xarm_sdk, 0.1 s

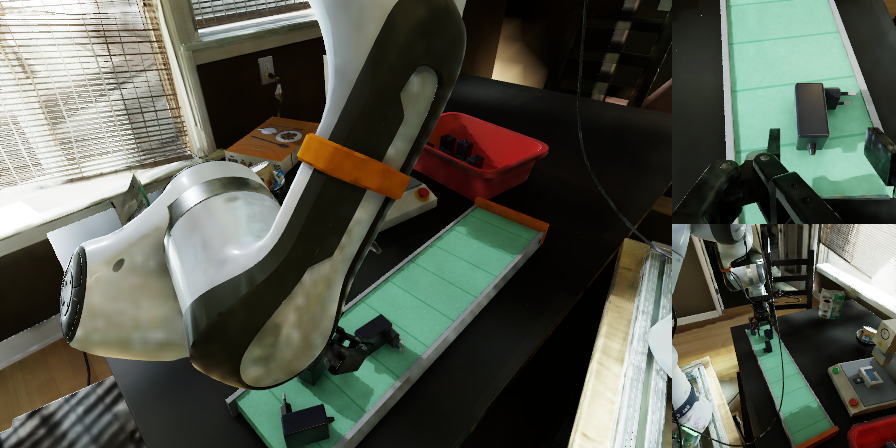R 396 229 103, -20 -69 -69, -96 28 0, 63. Camera 191 502 535, 51 -63 -59, -80 -60 -4
arm.set_servo_cartesian([395.5, 229.1, 103.5, -180.0, -46.4, -106.5])
arm.set_gripper_position(604)

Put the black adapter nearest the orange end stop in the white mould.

arm.set_servo_cartesian([394.4, 221.1, 93.1, -179.9, -46.1, -106.4])
arm.set_gripper_position(603)
